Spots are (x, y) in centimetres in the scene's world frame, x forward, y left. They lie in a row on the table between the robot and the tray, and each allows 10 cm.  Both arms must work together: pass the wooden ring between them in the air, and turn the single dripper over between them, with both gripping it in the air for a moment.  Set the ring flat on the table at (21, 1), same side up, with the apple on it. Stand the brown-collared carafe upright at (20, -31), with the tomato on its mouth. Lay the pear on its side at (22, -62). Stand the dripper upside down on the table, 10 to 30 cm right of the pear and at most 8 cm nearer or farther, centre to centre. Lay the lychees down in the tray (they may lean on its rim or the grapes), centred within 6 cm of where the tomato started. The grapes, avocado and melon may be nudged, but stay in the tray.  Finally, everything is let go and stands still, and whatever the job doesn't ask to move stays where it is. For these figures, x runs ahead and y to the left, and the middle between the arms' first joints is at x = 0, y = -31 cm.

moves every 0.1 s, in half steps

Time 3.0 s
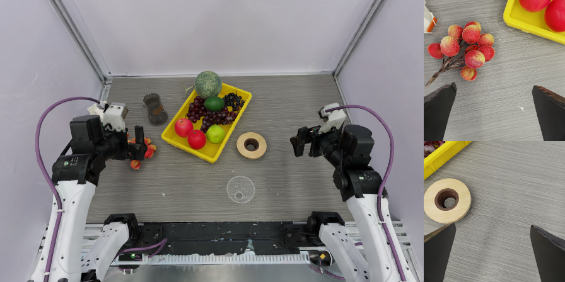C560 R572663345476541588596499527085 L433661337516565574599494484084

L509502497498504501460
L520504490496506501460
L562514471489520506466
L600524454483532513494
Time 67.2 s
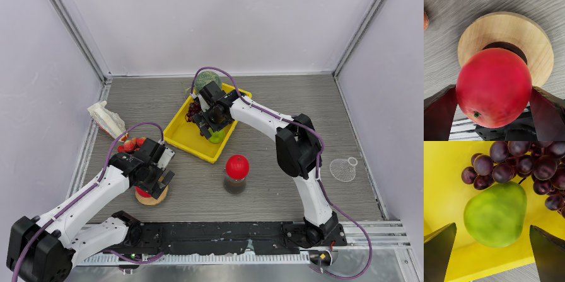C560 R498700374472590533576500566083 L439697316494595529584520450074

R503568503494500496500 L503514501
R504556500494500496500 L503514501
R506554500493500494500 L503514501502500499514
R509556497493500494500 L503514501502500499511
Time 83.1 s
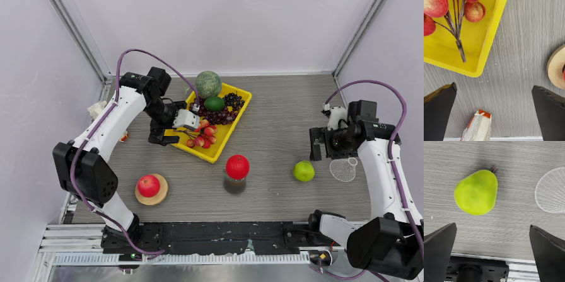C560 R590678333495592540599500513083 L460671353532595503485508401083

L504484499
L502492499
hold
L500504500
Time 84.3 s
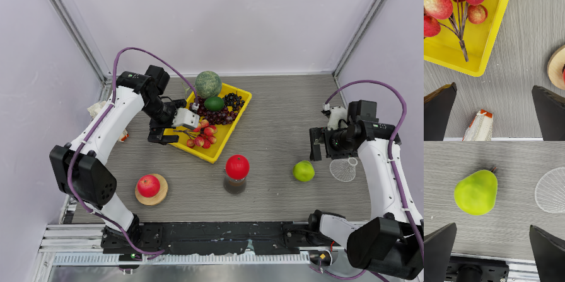C560 R590678333495592540599500513083 L460668352534594504485510402083

L500504500
L500504500
L500504500
L498504501
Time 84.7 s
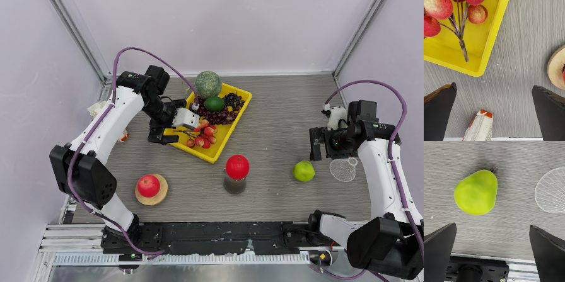C560 R590678333495592540599500513083 L460668352534594504485510402083

L498504501
L498504501
L500504500
hold
hold
L498504501
L498504501
done
